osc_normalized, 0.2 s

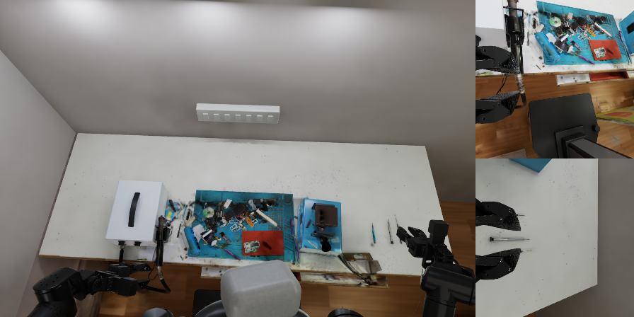R 392 -600 137, 66 -2 -75, -1 -100 2, 31. L 173 370 162, 18 -47 -87, -97 8 -24, 29. Camera 65 32 1353, 45 3 -90, 5 -100 -1

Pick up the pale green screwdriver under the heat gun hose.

[0.000, 0.000, 0.000, 0.000, 0.000, 0.000, 0.30, 0.016, 0.026, -0.026, 0.000, 0.002, 0.015, 0.37]
